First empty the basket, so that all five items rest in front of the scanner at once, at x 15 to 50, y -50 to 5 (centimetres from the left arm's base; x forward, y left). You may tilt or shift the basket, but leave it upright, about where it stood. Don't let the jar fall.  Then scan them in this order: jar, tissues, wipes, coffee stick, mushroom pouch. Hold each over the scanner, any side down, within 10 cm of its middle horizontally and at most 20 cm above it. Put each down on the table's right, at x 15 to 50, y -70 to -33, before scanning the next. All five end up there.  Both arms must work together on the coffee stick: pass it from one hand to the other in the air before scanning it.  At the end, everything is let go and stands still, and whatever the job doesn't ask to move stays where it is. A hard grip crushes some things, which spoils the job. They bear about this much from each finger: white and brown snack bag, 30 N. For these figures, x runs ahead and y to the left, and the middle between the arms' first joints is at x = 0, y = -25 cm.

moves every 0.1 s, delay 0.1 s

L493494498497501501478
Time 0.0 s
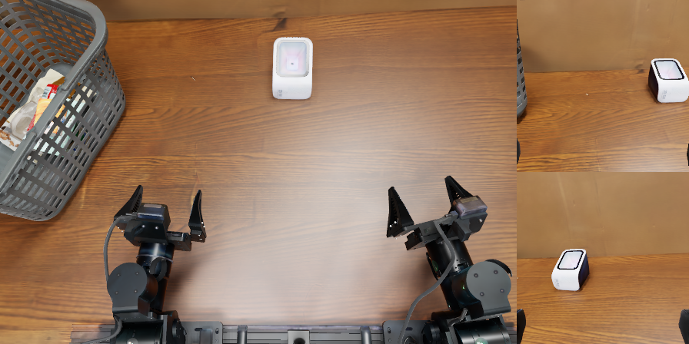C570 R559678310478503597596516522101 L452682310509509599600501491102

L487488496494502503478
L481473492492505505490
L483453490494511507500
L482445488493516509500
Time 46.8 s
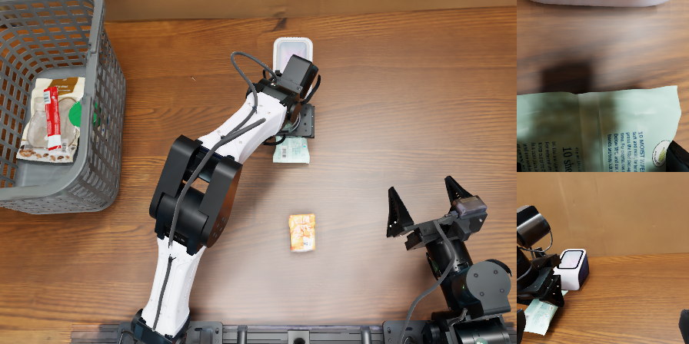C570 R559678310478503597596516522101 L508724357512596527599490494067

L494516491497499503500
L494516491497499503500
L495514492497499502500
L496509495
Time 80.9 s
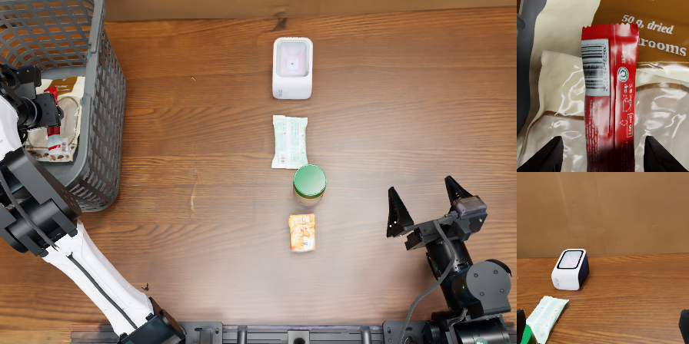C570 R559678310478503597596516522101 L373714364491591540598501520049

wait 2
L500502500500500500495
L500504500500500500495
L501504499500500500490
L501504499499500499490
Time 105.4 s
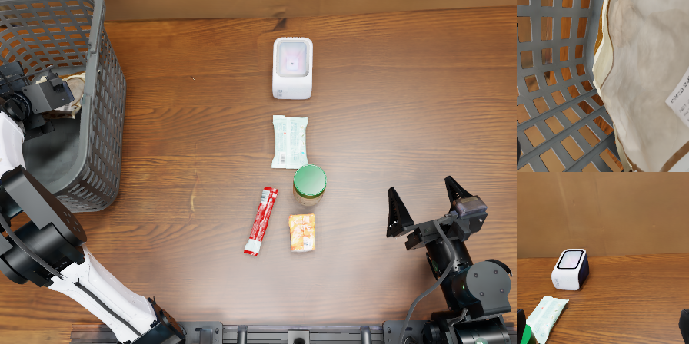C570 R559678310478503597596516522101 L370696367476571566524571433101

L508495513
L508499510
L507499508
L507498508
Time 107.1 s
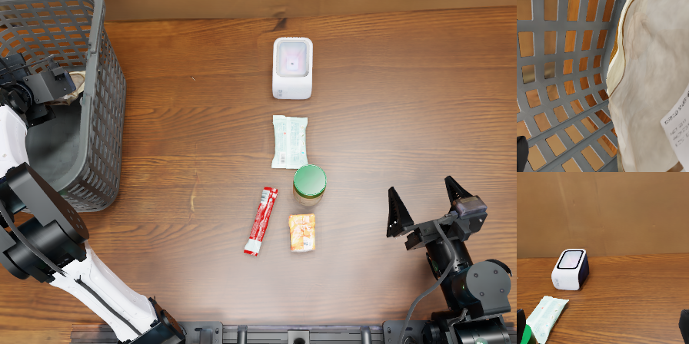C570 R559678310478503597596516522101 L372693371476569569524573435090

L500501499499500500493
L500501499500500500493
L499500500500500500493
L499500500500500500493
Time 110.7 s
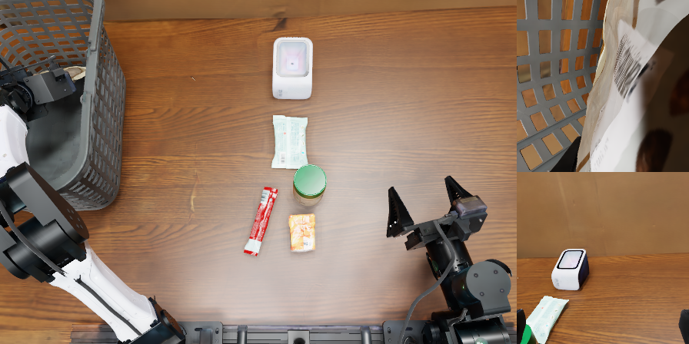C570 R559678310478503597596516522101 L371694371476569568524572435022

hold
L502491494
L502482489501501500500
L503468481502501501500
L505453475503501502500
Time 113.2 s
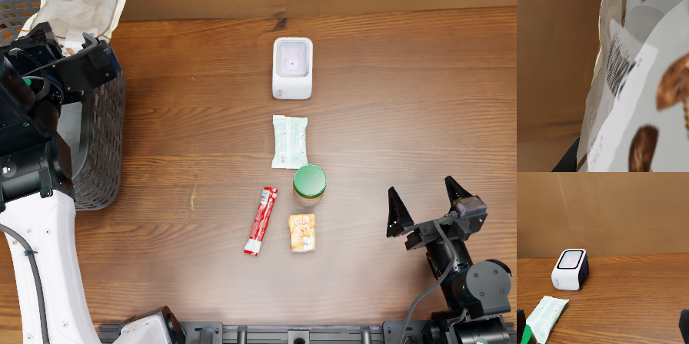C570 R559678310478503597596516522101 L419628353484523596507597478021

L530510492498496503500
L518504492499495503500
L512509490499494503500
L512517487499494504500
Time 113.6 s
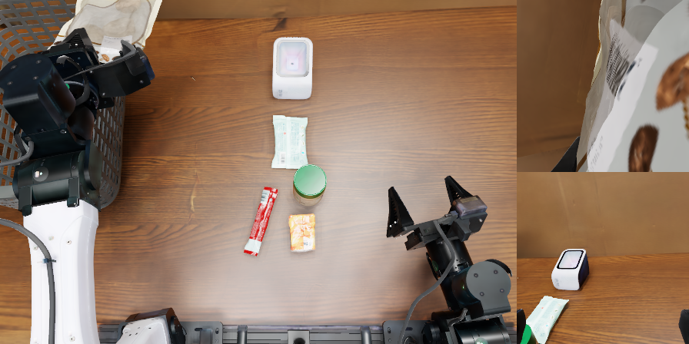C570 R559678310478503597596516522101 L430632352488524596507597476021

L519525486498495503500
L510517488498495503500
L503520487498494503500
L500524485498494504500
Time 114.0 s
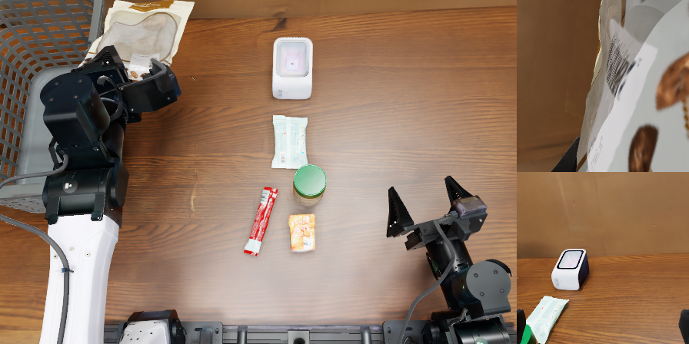C570 R559678310478503597596516522101 L438640350489527596506596474021

L505534483497495504500
L501524487498495504500
L499524487497495503500
L498526485498495503500
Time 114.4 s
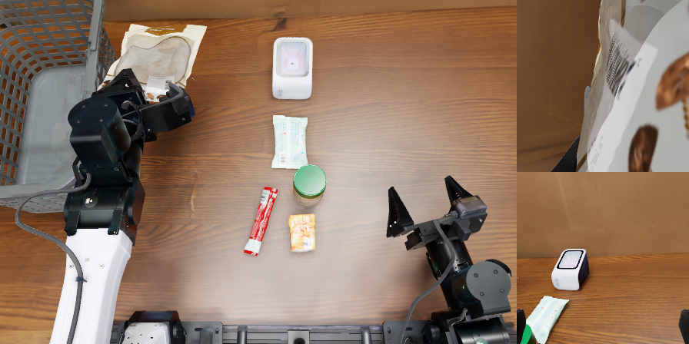C570 R559678310478503597596516522101 L441650346490530595506596471021

L500534483497495503500
L498525487497495504500
L498525488497495504500
L498526487498495504500
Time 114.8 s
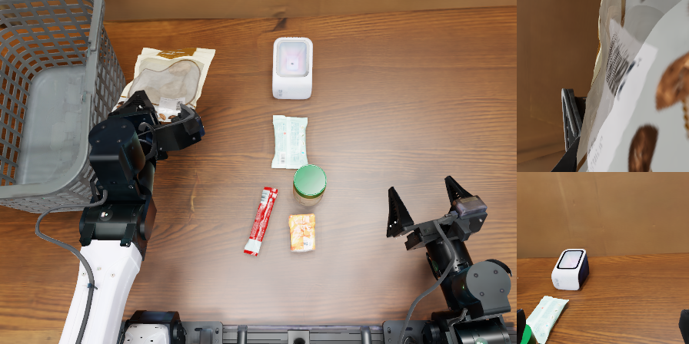C570 R559678310478503597596516522101 L444661343490533594507594468021

L501536484497496503500
L498527487497496504500
L498526487497496504500
L498526487498496504500
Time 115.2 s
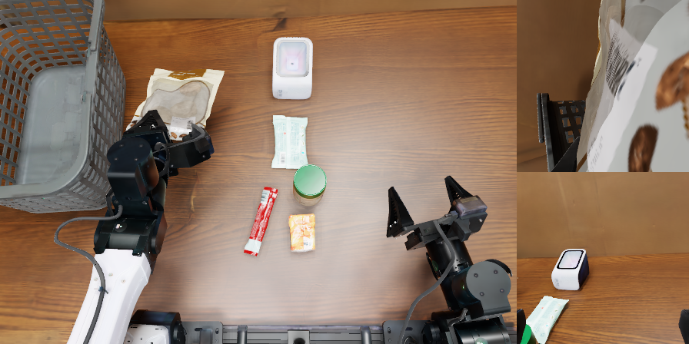C570 R559678310478503597596516522101 L446672339491536593507593465021

L500535484497496503500
L498527488497496504500
L498527488497495504500
L498528489498495504500
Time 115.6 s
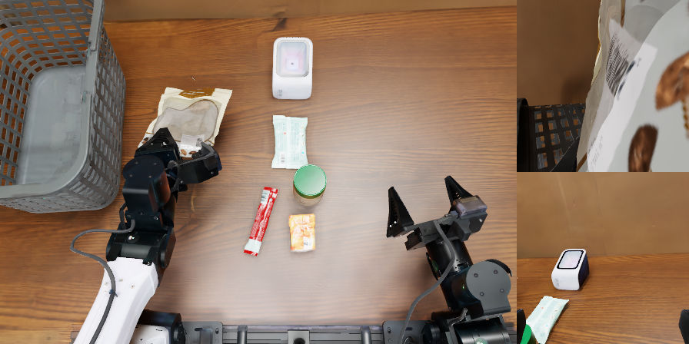C570 R559678310478503597596516522101 L449682335493538592507592463021

L499539486496496504500
L496533488495496504500
L496535490495496505500
L496536492497496504500
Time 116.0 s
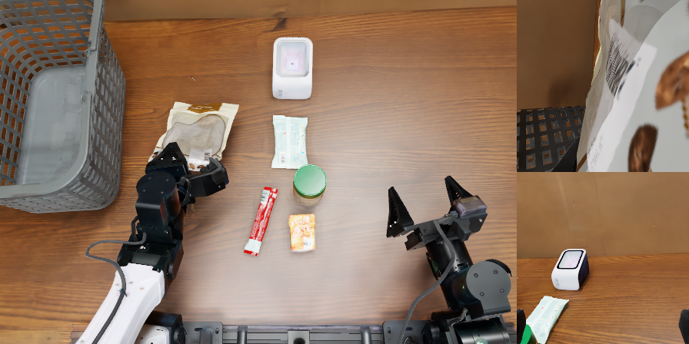C570 R559678310478503597596516522101 L451691332493539592507592462021

L497545490495496505500
L494536490494495505500
L493531492495495505500
L492525496498495505500
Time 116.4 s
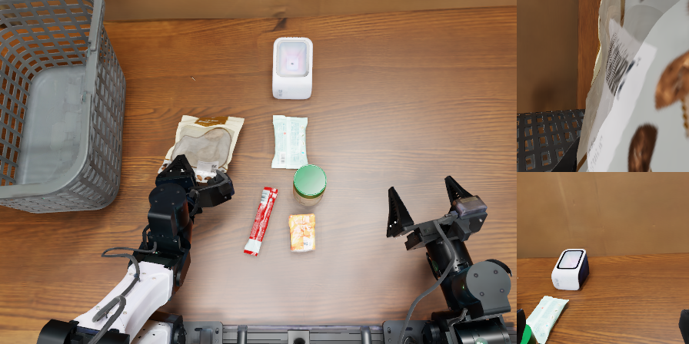C570 R559678310478503597596516522101 L452702330494540591508591460021

L492529495496495505500
L492530493495496506500
L492520494496496506500
L492517495497496506500
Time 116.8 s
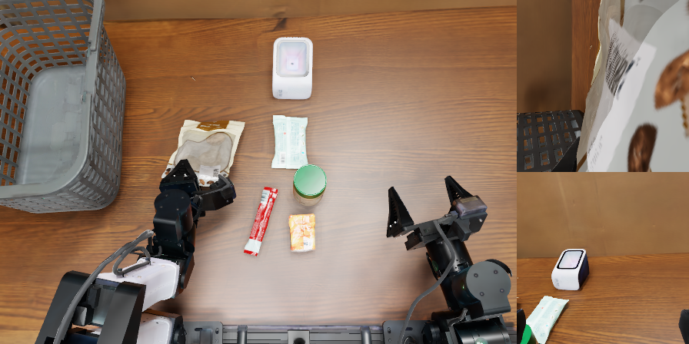C570 R559678310478503597596516522101 L452709330494540591508591460021

L492514496498496505500
L492515496497496505500
L492516495496496506500
L492514496497496506500
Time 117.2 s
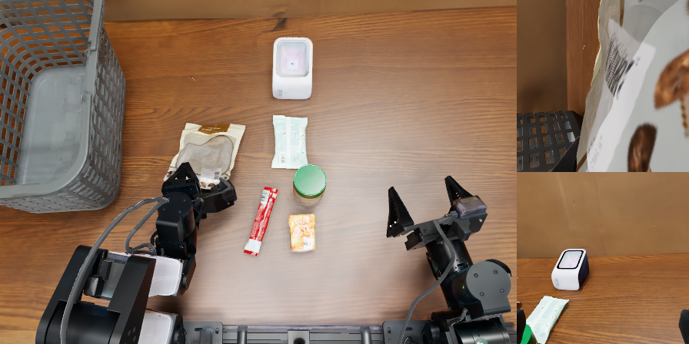C570 R559678310478503597596516522101 L452712330494540591508591460021

L492516495497496506500
L492516494496496506500
L492515494495496506500
L492513493494496506500
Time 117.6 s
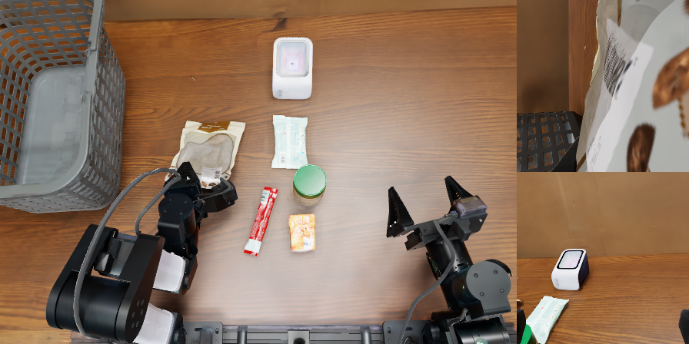C570 R559678310478503597596516522101 L452713331493538592509592462021

L492512493495497506500
L492512494495497506500
L492512493495497506500
L492510494495497505500
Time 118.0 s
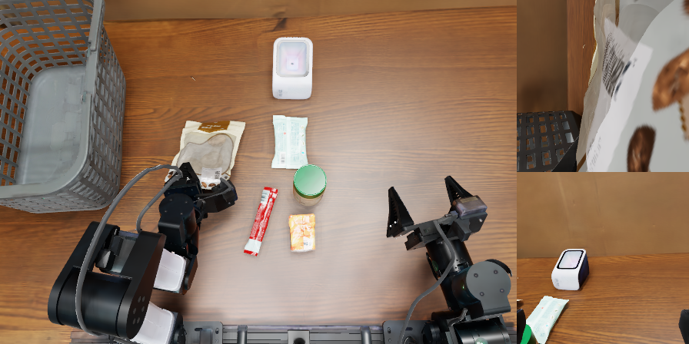C570 R559678310478503597596516522101 L452714331493539592508592462021

L493509494496498505500
L495507495497498504500
L497505496497499503500
L497504497
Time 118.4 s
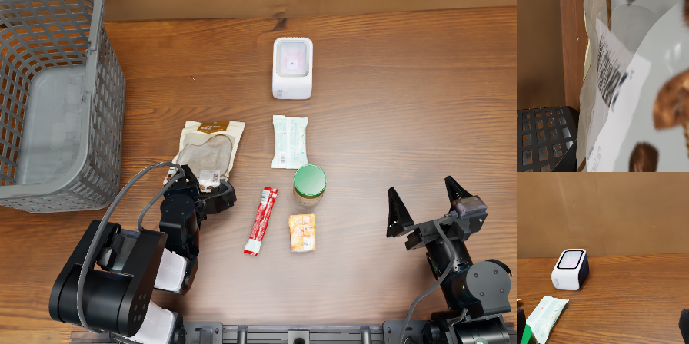C570 R559678310478503597596516522101 L451715330490540591506591460021

L498501499
hold
hold
hold
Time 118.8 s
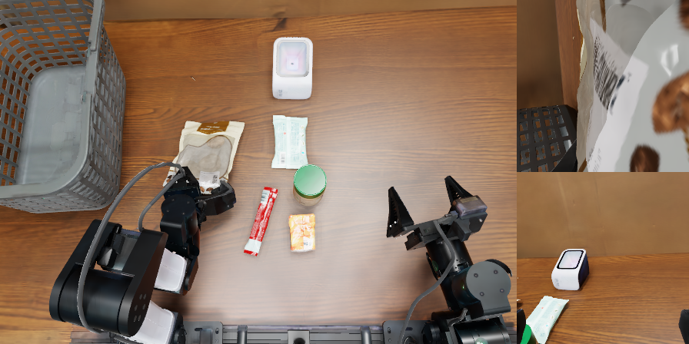C570 R559678310478503597596516522101 L450716329489542590505591458021

hold
L500498501
L501498501
L501498501
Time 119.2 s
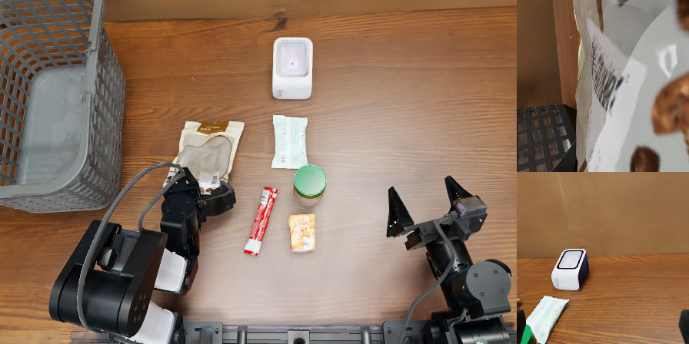C570 R559678310478503597596516522101 L450717329488542590505591458021

R496501501497499498500 L501498501501500499530
R491502502495497497500 L501498501501500499530
R486502503492495494500 L503497504503504499516
R483497503491494492500 L505498506504507498500
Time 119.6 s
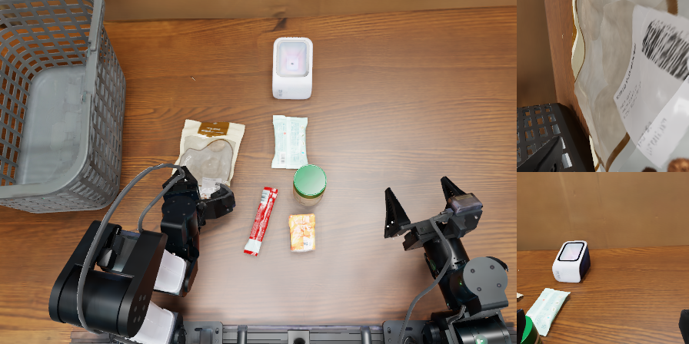C570 R557680311476509597596515523101 L450718328488544589504590456050

R479496504490493490500 L508506503501511499500
R476498504488493489500 L510512501499514499500
R475501505486492488500 L512512499499516499500
R476500506486493487500 L514512497498517499500
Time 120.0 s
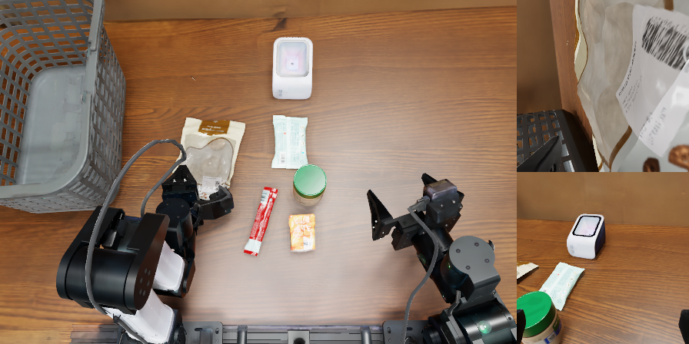C570 R549682311468527591595511531101 L450719328494542590502591458050

R476499507487492487500 L513510491494516499500
R474498507487492488500 L512507488492514499500
R474498507487491488500 L510498486493510498500
R473498507487491488500 L508494484493507498500
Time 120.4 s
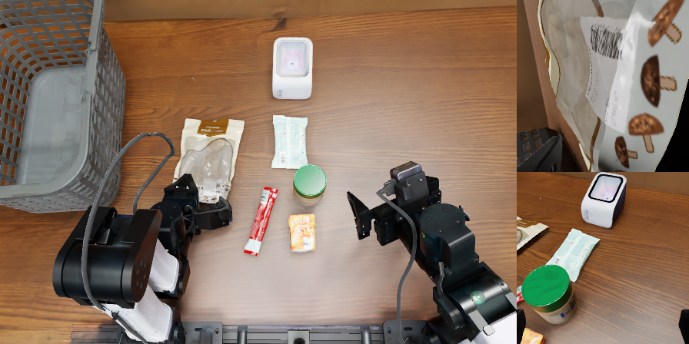C570 R540685313464549579592505539101 L451724324503551586496586449050

R472497507488490489500 L505493480492505498500
R471497507488490489500 L503492478492504499500
R471498506487490489500 L502488476493503498500
R470497506488489490500 L501483475494501498500
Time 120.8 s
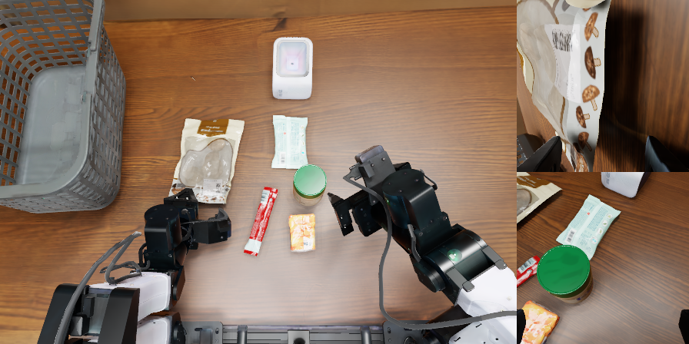C570 R532689314465569563588501547101 L451725314505564576494576436050

R472497506489490492500 L499468488497496494500
R474498505490490493500 L498453504501491491500
R481496503494493496500 L499451519507491491500
R484496502496494498500 L497445526509488489500
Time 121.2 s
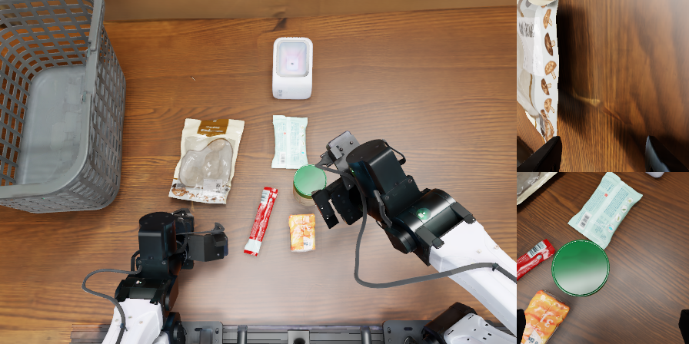C570 R525690316469581550584499554101 L451720305505574567498567426050

R486496500496494498500 L495448521505485488500
R486497500496494498500 L494446521505484488500
R488497500498495499500 L494441524507483488500
R491496499499496500500 L493441522505482487500
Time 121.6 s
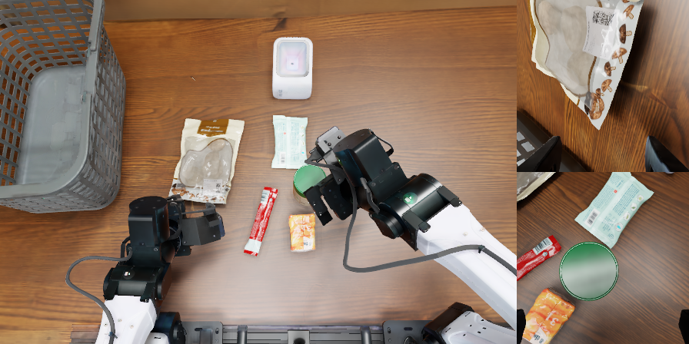C570 R522690317470584545582499557101 L449709308502574567512566426050

R493496499500497500500 L493444521505483488500
R494496499 L493444521505482488500
R494496499 L493445519504482487500
R494497499 L493447519504482488500
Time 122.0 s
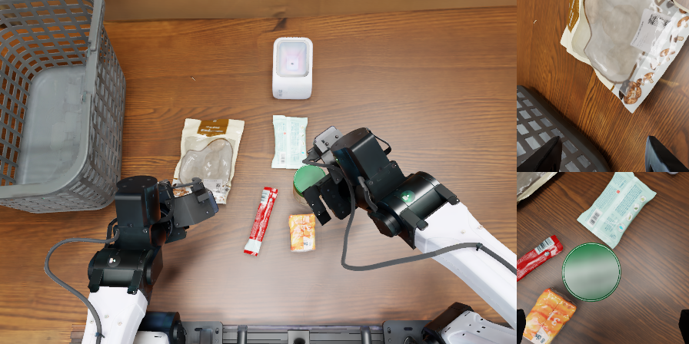C570 R522690317470585544581498558101 L448695311498575566530563428050

R495497499 L492445520504482487500
R497499499 L492445519504482487500
L493447519504483488500
L493446519505482488500
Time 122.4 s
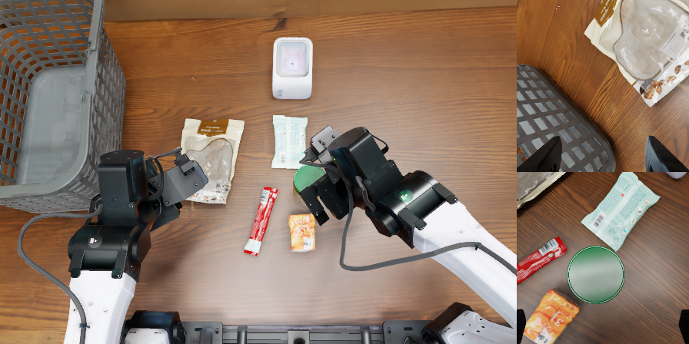C570 R520689317469585544580498559101 L446682315495577563547558433050

L491447518504481487500
L491451517504482488500
L488453516504481487500
L486454515503479486500
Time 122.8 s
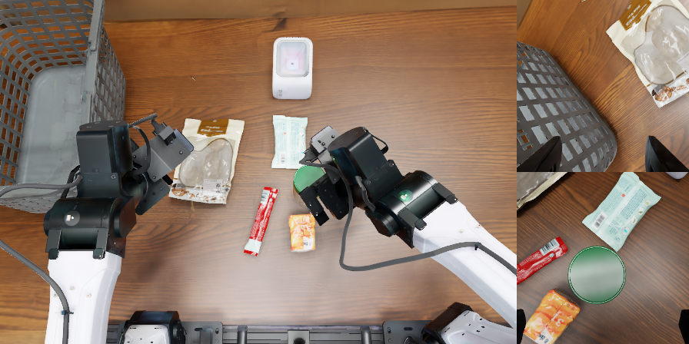C570 R520689316469585544580499560101 L444669318492579560563551441050

L482456515503477484500
L480459515504476483500
L478466512504476483500
L479471511503477482500
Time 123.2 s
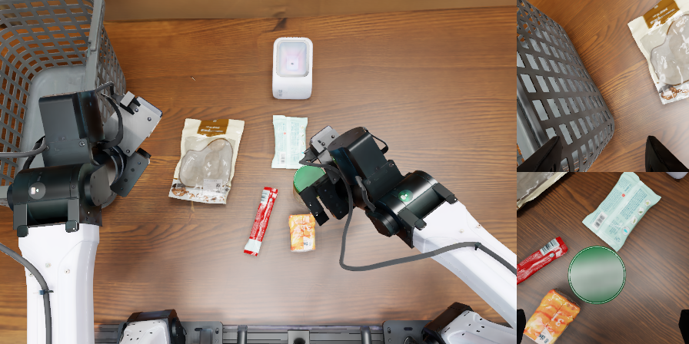C570 R520689316469585544580499560101 L436659320487582555581541458050

L479476510503478483500
L480480511504480484500
L486484510504485487500
L489486509505488488500
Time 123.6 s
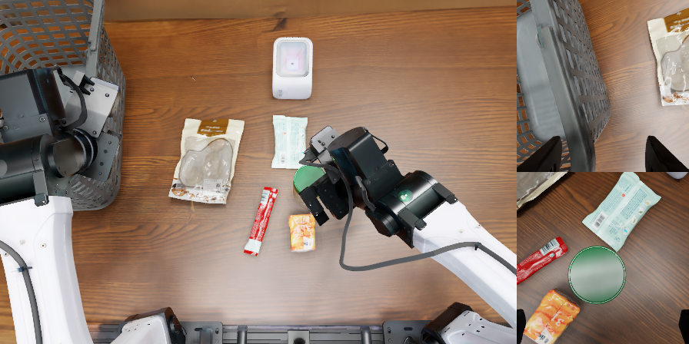C570 R520689316469585544580499560101 L428655321485586550593529477050

L491487508505490490500
L492488508504491491500
L493488508504493492500
L493488508504493493500
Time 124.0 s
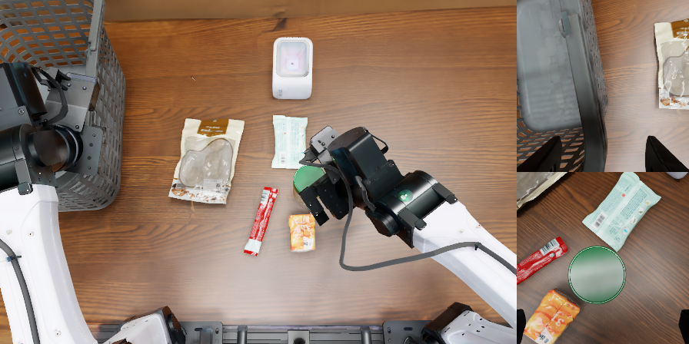C570 R520689316469585544580499560101 L424654321486587547597522488050

L493489508505493493500
L493489508505494493500
L494489508505495494500
L497489508505497495500
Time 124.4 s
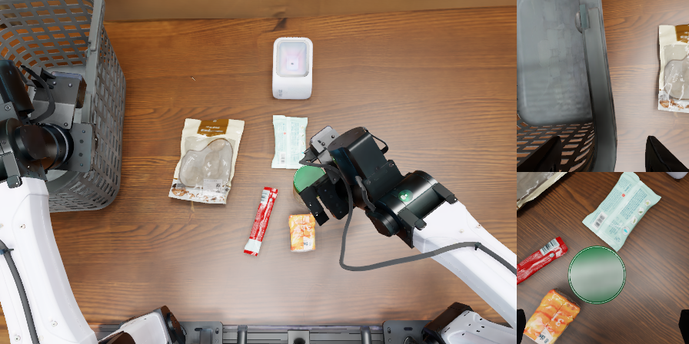C570 R520689316469585544580499560101 L422654321487588546598517495050

L500489508505498496500
L501489508504499497500
L501489508504499498500
L500489508505499498500
